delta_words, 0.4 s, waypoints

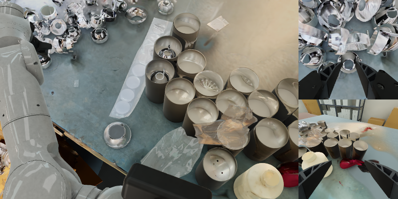R 487 743 89, 0 58 81, 100 -1 1, 89. L -424 948 642, 0 98 19, 100 0 1, 44. Camera 989, 0 90 44, 100 0 0

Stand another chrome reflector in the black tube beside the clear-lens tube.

L down 1 tipaway 0 close 5
